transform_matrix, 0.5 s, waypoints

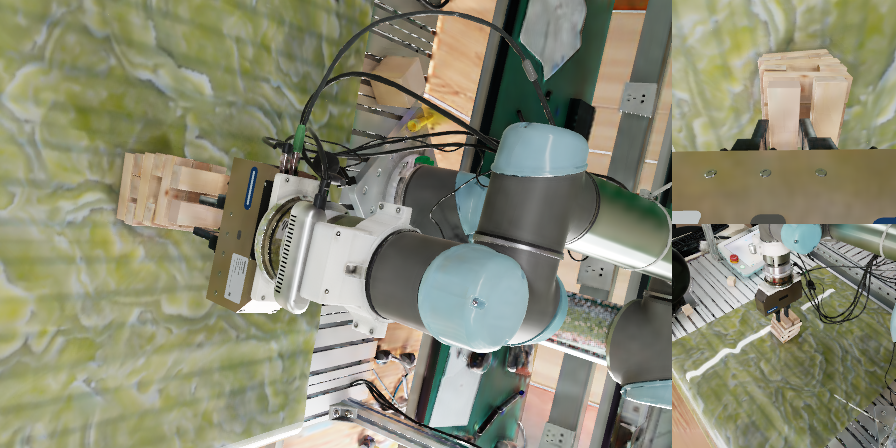R 542 39 99, -15 1 -99, -6 -100 0, 24. Camera 1088 -54 665, -81 10 -58, -59 -18 79
matrix: 0.986 -0.064 -0.153 0.542 -0.063 -0.998 0.009 0.039 -0.153 0.000 -0.988 0.099; gripper: 0.024

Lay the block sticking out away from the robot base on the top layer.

matrix: 0.986 -0.064 -0.155 0.543 -0.063 -0.998 0.009 0.037 -0.155 0.001 -0.988 0.093; gripper: 0.022
